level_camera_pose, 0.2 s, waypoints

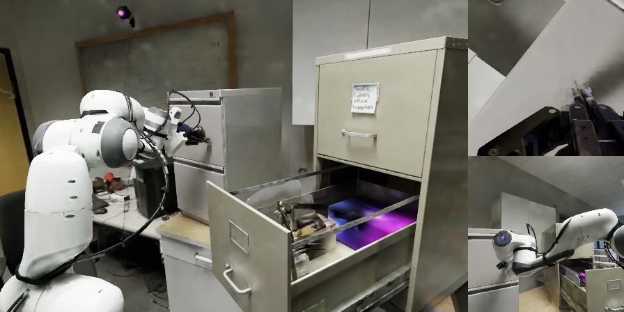R -126 213 1192, 77 41 49, -64 58 51, 2. Camera 674, -1 23 97, 100 4 0
R469553548577541549436558551002

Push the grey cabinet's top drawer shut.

R469551550577540550437558551002
